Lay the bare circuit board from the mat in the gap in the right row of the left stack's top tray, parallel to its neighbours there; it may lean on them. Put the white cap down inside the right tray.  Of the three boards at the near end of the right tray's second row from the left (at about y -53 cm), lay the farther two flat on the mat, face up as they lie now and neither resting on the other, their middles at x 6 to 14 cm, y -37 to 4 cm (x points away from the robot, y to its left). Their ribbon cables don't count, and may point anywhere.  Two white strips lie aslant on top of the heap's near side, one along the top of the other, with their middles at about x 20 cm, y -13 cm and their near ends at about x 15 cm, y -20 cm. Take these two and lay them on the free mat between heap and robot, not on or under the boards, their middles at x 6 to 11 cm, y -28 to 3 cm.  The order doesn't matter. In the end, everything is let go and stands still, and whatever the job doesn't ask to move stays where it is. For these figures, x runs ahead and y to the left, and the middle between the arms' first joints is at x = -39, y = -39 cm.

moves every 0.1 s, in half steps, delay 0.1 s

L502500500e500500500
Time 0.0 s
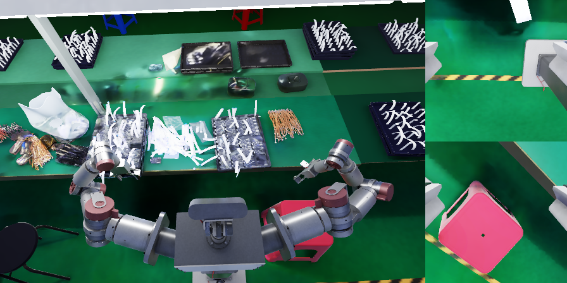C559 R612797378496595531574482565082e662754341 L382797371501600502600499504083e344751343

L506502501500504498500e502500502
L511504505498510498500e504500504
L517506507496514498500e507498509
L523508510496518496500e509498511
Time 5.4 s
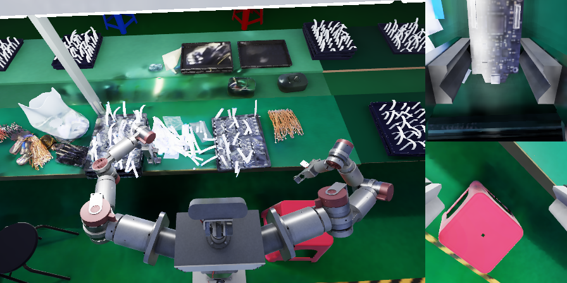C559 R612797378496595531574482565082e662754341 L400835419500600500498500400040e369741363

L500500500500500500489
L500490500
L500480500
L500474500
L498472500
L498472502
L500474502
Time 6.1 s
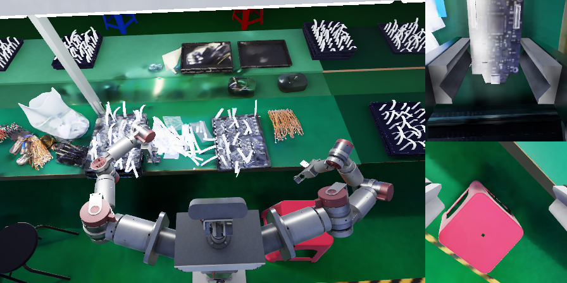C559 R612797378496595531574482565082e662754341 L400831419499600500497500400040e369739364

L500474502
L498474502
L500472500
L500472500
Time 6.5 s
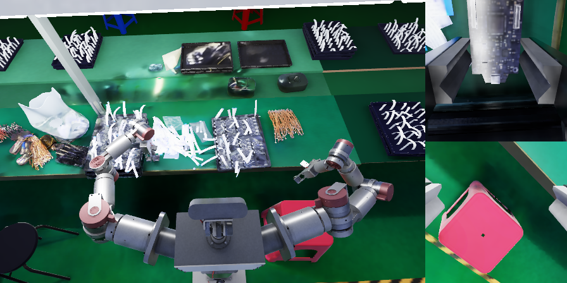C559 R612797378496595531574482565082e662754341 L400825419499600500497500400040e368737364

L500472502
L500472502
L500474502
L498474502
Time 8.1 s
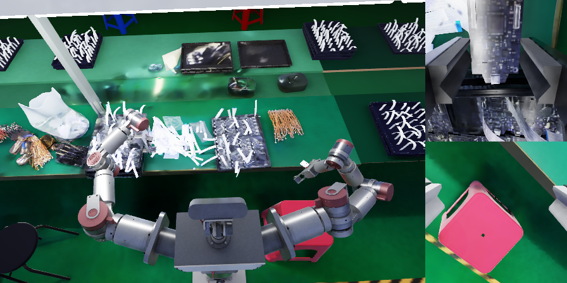C559 R612797378496595531574482565082e662754341 L396807426500600506500506400040e369731366

L442468549506488499490e525502510
L464486521502492500490e517502507
L486496505e506502501
hold
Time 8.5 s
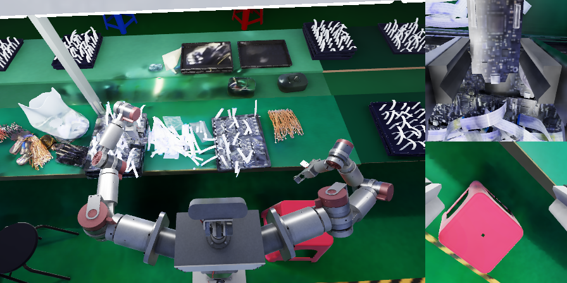C559 R612797378496595531574482565082e662754341 L385801435499599510507510401040e372732367

hold
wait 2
L492506501
L484512499498502500490
L482516498
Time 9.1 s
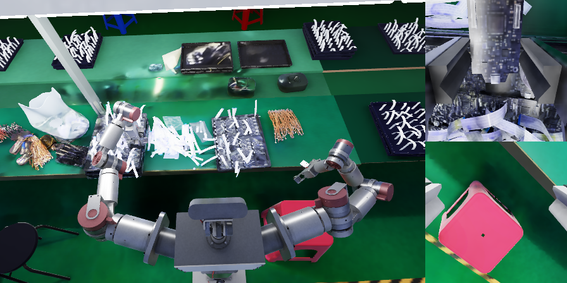C559 R612797378496595531574482565082e662754341 L385802436499599510506510401040e372732367

L482514498
L480516498
L480516500
L480516498498500498490
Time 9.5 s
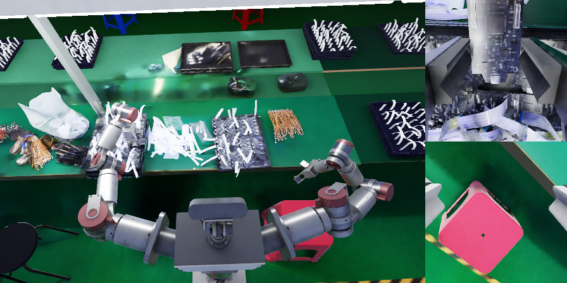C559 R612797378496595531574482565082e662754341 L381805435499600510506510401040e371733366

L480516498
L480516500
L482516498
L482516498
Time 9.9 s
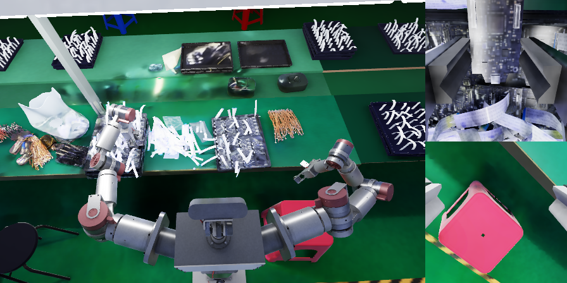C559 R612797378496595531574482565082e662754341 L377808435500600509506509401040e369734366

L480516498498502500490
L480516500
L482514500
L488518499
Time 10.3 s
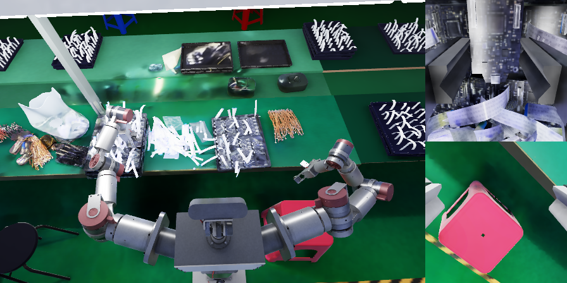C559 R612797378496595531574482565082e662754341 L373811435500600508505508400040e369734365

L494524499
L498520498
L498516498
L500510498498500500514
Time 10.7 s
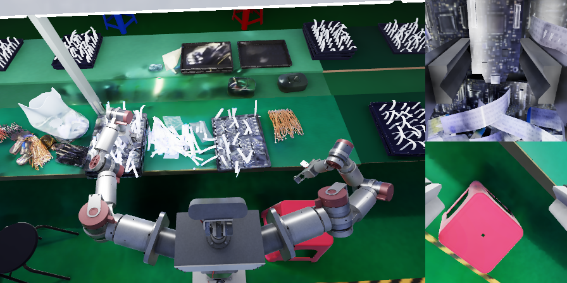C559 R612797378496595531574482565082e662754341 L372815435500600509505509400040e368736365

L500504500498500500509
L502500500500500500505
L500500500
hold
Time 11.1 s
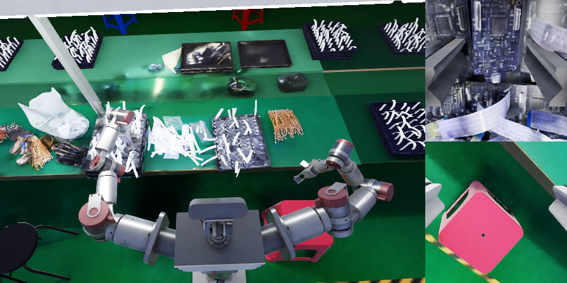C559 R612797378496595531574482565082e662754341 L372815435500600508505508400049e369736365

hold
L500490500
L502482500
L502478500500500500481
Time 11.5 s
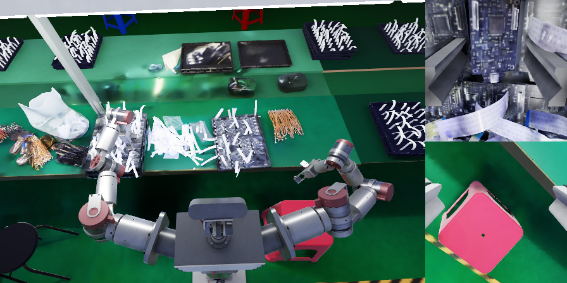C559 R612797378496595531574482565082e662754341 L372815434500600507505507400048e369736365

L504476502500500500481
L504478502500500500489
L506478501
L506478501
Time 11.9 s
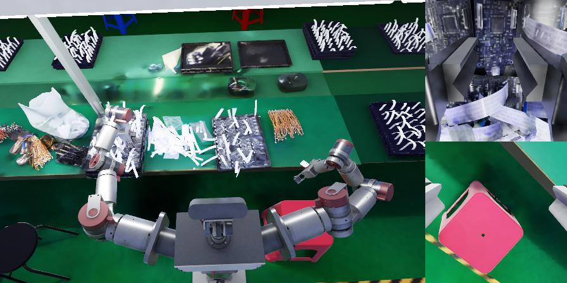C559 R612797378496595531574482565082e662754341 L372811434500600507505507400030e369733366

L506478501
L508478501
L506478503
L504488502
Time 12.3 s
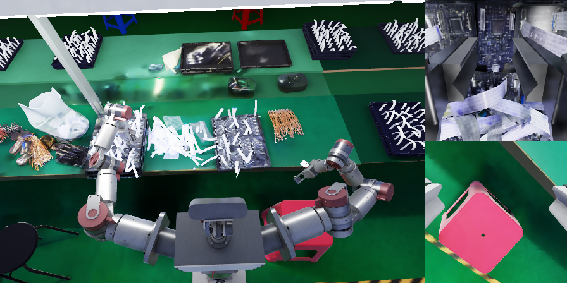C559 R612797378496595531574482565082e662754341 L373806435500600507505507400030e369732366

L502496502
hold
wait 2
L531508513504510502500e508508501
L616532536512534503500e539520507
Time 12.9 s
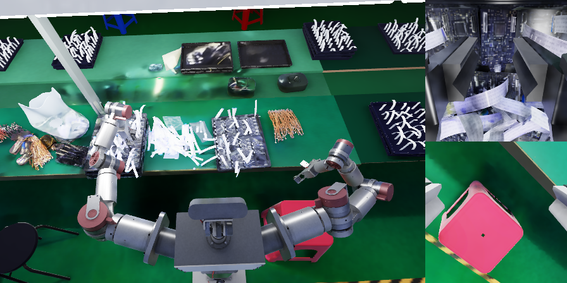C559 R612797378496595531574482565082e662754341 L375805436500600508504508400030e371731367

L721566540516560503500e571534510
L790592504516576499500e593540508
L787594458509572493500e586542500
L698572442501548494500e560530497
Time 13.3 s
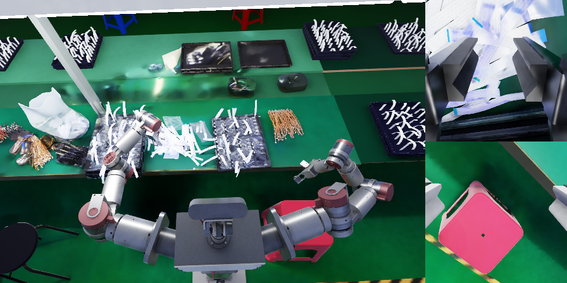C559 R612797378496595531574482565082e662754341 L421818440506598519462520409030e383737368

L581530467500520498500e526514498
L515508493
hold
hold
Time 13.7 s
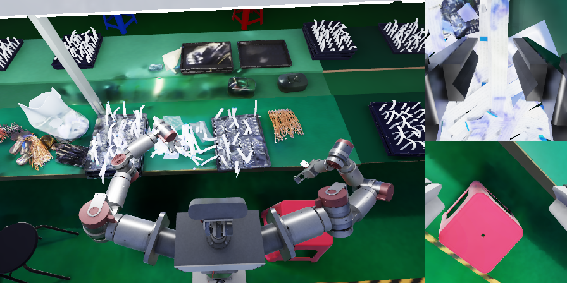C559 R612797378496595531574482565082e662754341 L439825434511598518449521416030e391740368

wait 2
L494506505
L491514507500498498500
L491520507
L492522505
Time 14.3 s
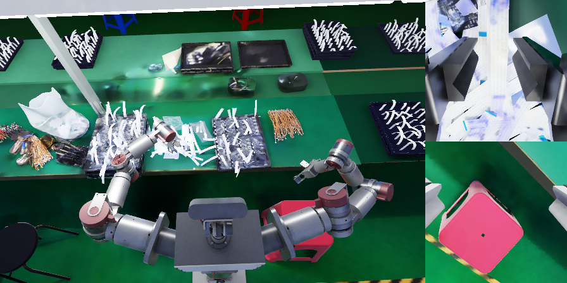C559 R612797378496595531574482565082e662754341 L437827435511598518450521416030e391741367

L496524502
L500524500
L500516498
L500510498
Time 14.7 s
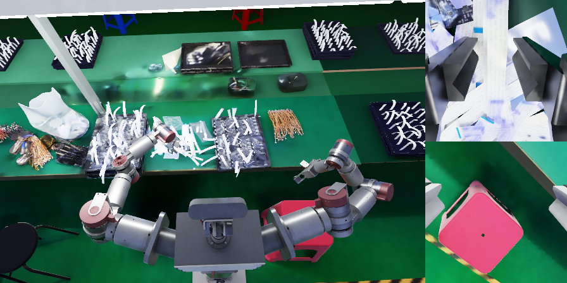C559 R612797378496595531574482565082e662754341 L436831436511598518451521416030e391742367

L500504500500498500480
L500502500500498500480
L500500500500500500488
L500500500500500500494
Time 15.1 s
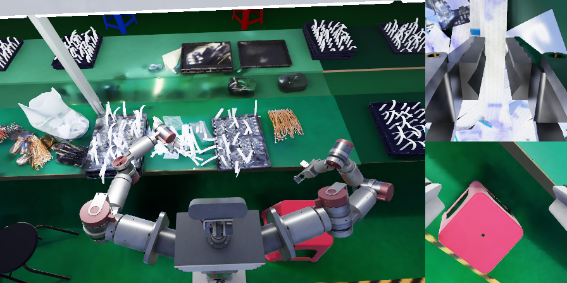C559 R612797378496595531574482565082e662754341 L436832436511598518451521415016e391743367

L500500500500500500494
L500500500500500500494
L508496495500500500504
L515492491
L513494493
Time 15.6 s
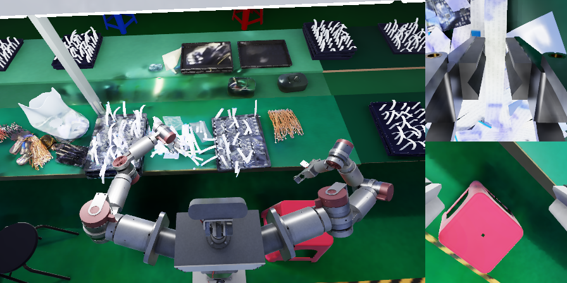C559 R612797378496595531574482565082e662754341 L437831435511598518452521415016e391743367

L510490495
L512484495
L508480497
L504474500
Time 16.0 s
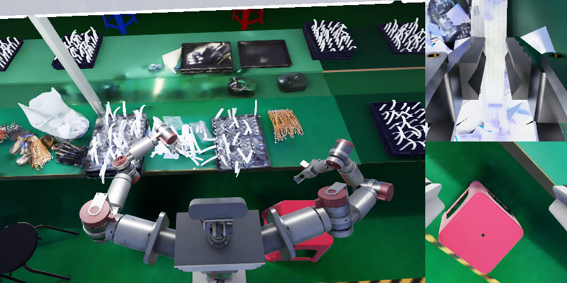C559 R612797378496595531574482565082e662754341 L439830433511598517451521415016e391742367

L502472500
L500474500
L500476502
L500476502
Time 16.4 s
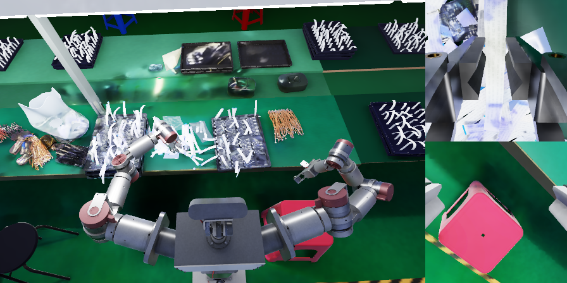C559 R612797378496595531574482565082e662754341 L440825433510598518451520416016e391740368

L502484502
L500494502
hold
hold
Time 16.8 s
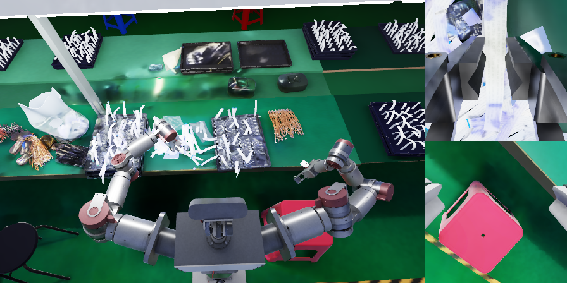C559 R612797378496595531574482565082e662754341 L440822433511598518451521416016e390739368

hold
L498498500500498500500e496498500
L490496499500492500500e486494501
L478492498502484500500e474488502
L465494495500476500500e460482502
L453498486498470500500e456476500
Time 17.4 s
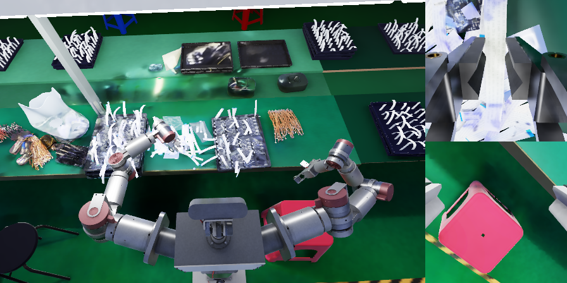C559 R612797378496595531574482565082e662754341 L437821432510598519459521411016e387737368

L446504477496466502500e450474499
L439512465494466503500e447474497
L438516455492466503500e447474493
L437520449490466503500e451478492
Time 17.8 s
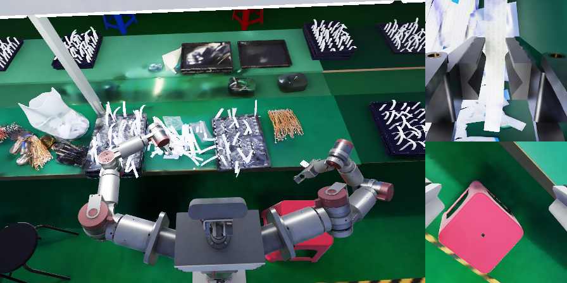C559 R612797378496595531574482565082e662754341 L427823426504598517483517403016e377732368

L443522451490470503500e457480492
L456518458492478503500e467486493
L471510472494486501500e479492494
L487504491e492496497
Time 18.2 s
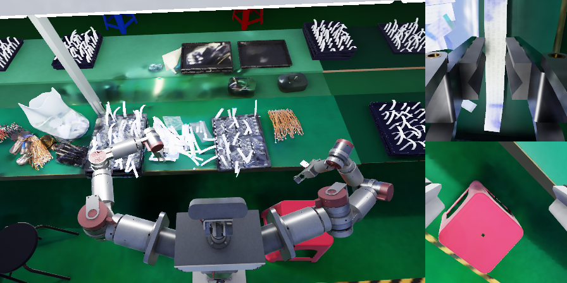C559 R612797378496595531574482565082e662754341 L417827417500599511502511401016e370729366

L496502498
hold
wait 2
L500510500
L500518500
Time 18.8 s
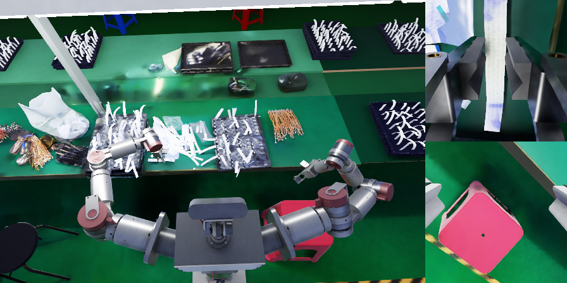C559 R612797378496595531574482565082e662754341 L416827416500599510503510401016e369729366

L500522498
L500524498
L500522498
L500518498
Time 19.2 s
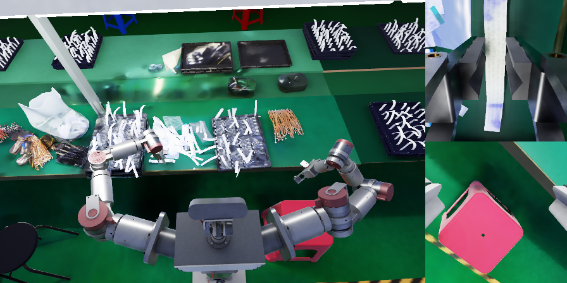C559 R612797378496595531574482565082e662754341 L416831416501599510504510401016e369730366

L500510498500500502514
L500504500500500502511
L500500500500500500507
hold
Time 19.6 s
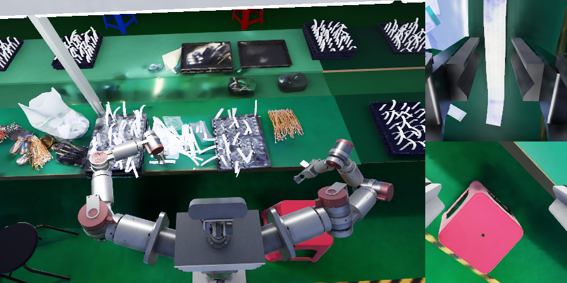C559 R612797378496595531574482565082e662754341 L417833417500599511504511401027e370731366

hold
hold
L500492498
L500482500
L500476500
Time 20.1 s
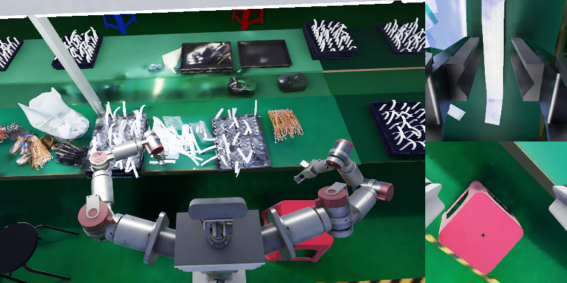C559 R612797378496595531574482565082e662754341 L416832416499599510503510401027e370731366

L500474502
L500476502
L500476500
L500476500
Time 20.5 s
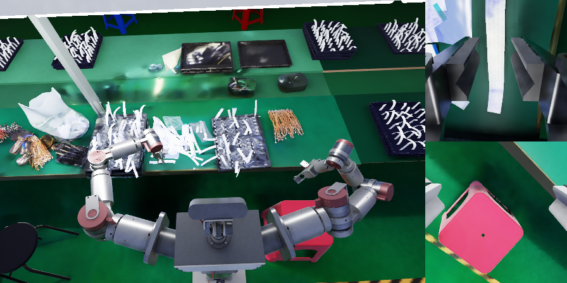C559 R612797378496595531574482565082e662754341 L416828416499599510503510401027e369729366

L500476502
L500486502
L500496502
hold
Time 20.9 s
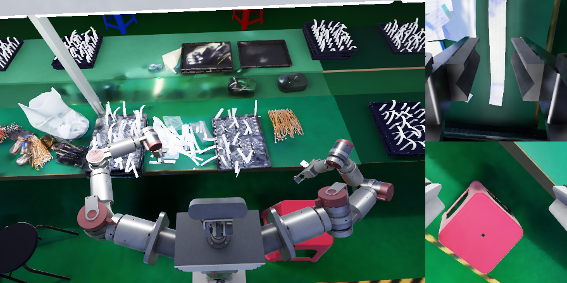C559 R612797378496595531574482565082e662754341 L416824416499599510503510401027e369727366

hold
L504502504500504502500e508500503
L516506521503514506500e531502509
L532512539505526510500e560506517
L547514550505534514500e586508518
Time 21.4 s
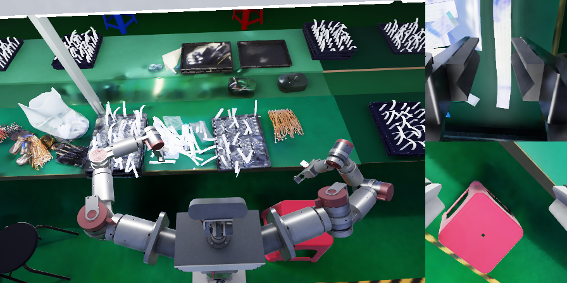C559 R612797378496595531574482565082e662754341 L418825419498599511496511401027e374727367

L557510555508540517500e606510517
L563504555510542519500e611510508
L563500553510542521500e612508500
L560494545508538519500e604506493
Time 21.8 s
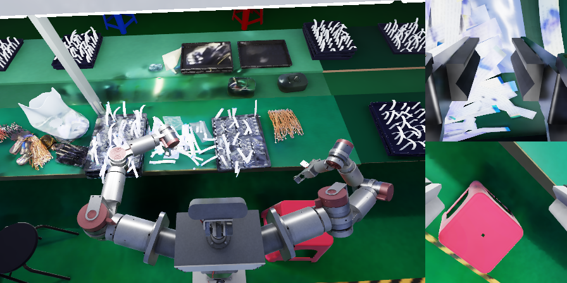C559 R612797378496595531574482565082e662754341 L428827431489598519465514407027e392729370

L551490532507530513500e581506491
L534492517505516508500e545504492
L515496507500506504500e524502496
L506500499
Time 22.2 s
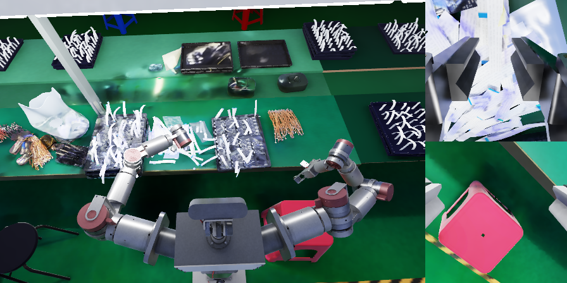C559 R612797378496595531574482565082e662754341 L436825437484595526448514416027e407730369

hold
hold
hold
L494506505502500500495
L489514507502498500495
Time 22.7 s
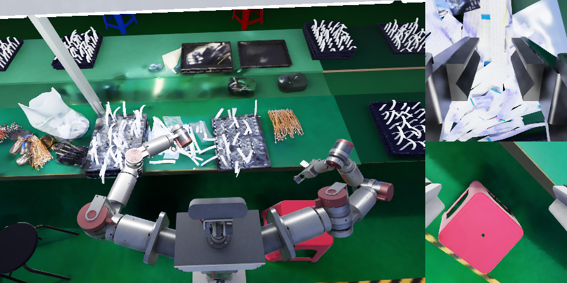C559 R612797378496595531574482565082e662754341 L437825437484595526448514416026e408730368

L485518507
L486520505
L490522505
L492522503
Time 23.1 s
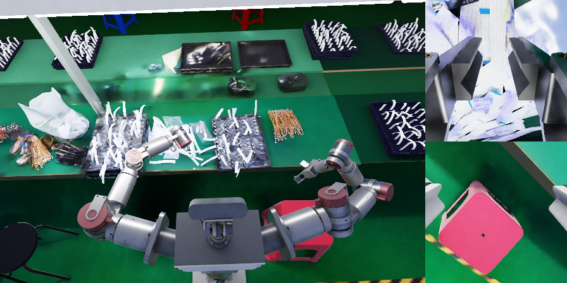C559 R612797378496595531574482565082e662754341 L434828439484595526448515416023e408732368

L496522500
L500524500
L502516498
L502510498
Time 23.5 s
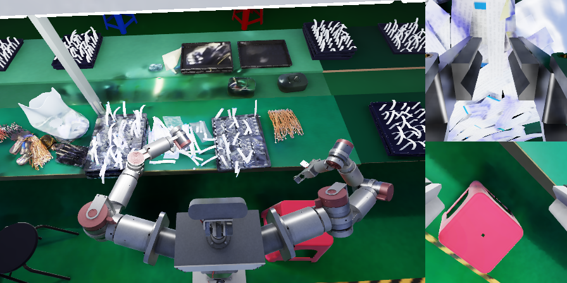C559 R612797378496595531574482565082e662754341 L433832440484595527449515416023e409734367

L500504500500498500486
L500502500500498500486
L500502498500500500492
hold
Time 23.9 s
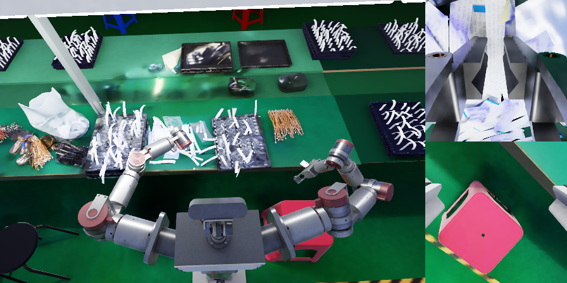C559 R612797378496595531574482565082e662754341 L433833440483595527449515415013e410735367

hold
hold
L500496500500500500505
L500492500
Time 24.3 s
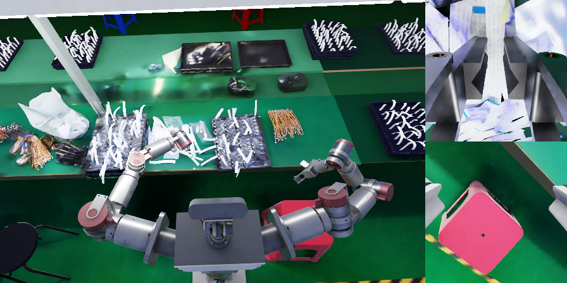C559 R612797378496595531574482565082e662754341 L434833440483595527449515415013e409735367

L504490498
L508490495
L513492493
L519494490
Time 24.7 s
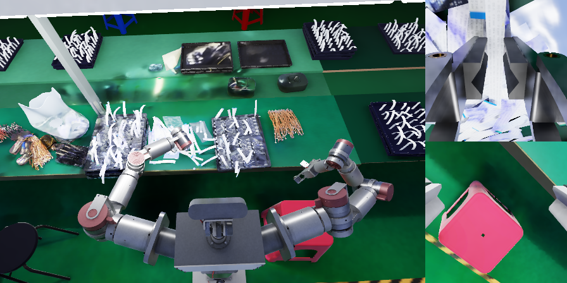C559 R612797378496595531574482565082e662754341 L434832438483595526449514415013e409734367

L521496490
L521496488
L521496488
L519496490
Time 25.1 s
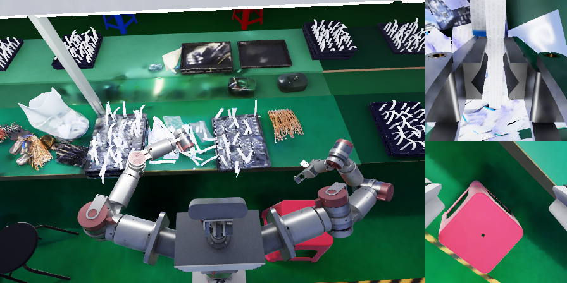C559 R612797378496595531574482565082e662754341 L438832436483595526449514415013e410734367

L514498495
L512496495
L513496493
L513496493
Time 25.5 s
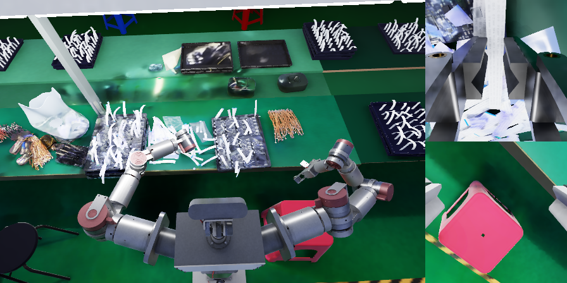C559 R612797378496595531574482565082e662754341 L441831434483595526449514415013e412734367

L512488495
L510480495
L508476497
L506476499
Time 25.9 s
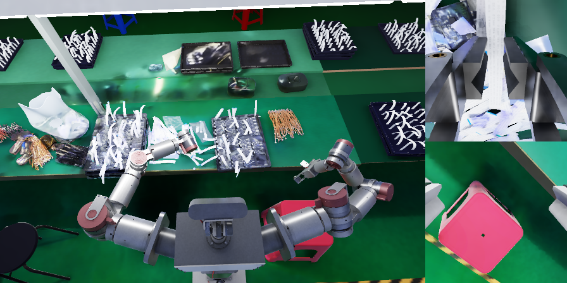C559 R612797378496595531574482565082e662754341 L443829433483595526449514415013e413732367

L506476499
L504478500
L502486500
L500494500
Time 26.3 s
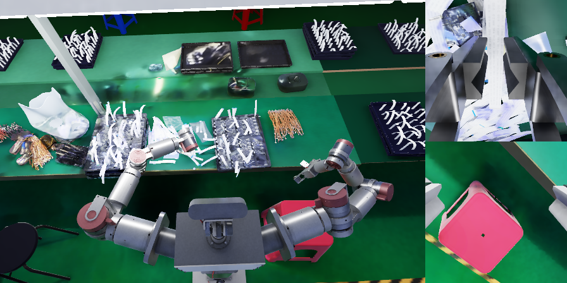C559 R612797378496595531574482565082e662754341 L444824432483595526449514415013e412730367

hold
hold
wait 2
L496500498500496498500e496498502
L481502486498488498500e482492506
